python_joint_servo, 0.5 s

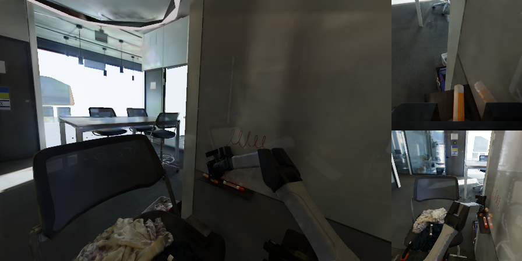R joints -31 144 120 -6 -11 -15, 587 -323 124, 82 -27 -50, -24 -96 13, 14. Camera 119 418 537, 62 -77 -15, -77 -63 5
arm.servo_j([-0.534, 2.517, 2.086, -0.098, -0.190, -0.259])
arm.gripper.move(0.014)

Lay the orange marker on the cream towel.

arm.servo_j([-0.513, 2.388, 2.040, -0.183, -0.173, -0.251])
arm.gripper.move(0.000)
